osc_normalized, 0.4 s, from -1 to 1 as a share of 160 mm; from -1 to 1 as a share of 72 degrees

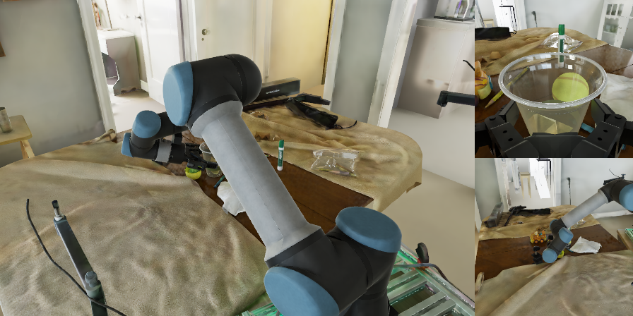R 632 47 61, -24 -92 -30, -97 25 0, 85. Camera -331 437 652, 78 -39 -49, -45 -89 0

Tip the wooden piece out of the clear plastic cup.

[0.000, 0.001, 0.000, 0.000, 0.000, 0.000, -0.86]
